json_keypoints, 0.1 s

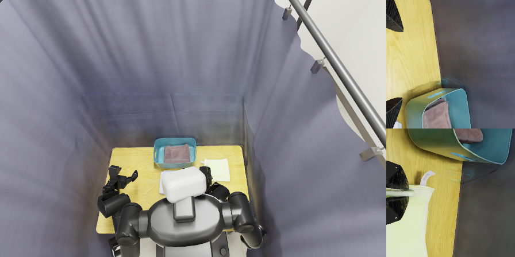R 392 -152 51, 79 -15 -60, -8 -99 14, 9. L 374 344 217, 77 -20 -61, -26 -97 -1, 92. Camera -120 -32 1437, 52 -4 -85, -9 -100 -2
{"right": {"points": [296.9, -134.1, 122.2, 392.7, -138.1, 48.6, 390.3, -166.7, 52.7]}, "left": {"points": [281.4, 367.2, 290.2, 359.5, 289.4, 216.6, 388.3, 398.1, 218.2]}}

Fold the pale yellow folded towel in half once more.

{"right": {"points": [294.9, -164.8, 148.1, 391.5, -167.6, 76.3, 389.6, -187.4, 77.4]}}
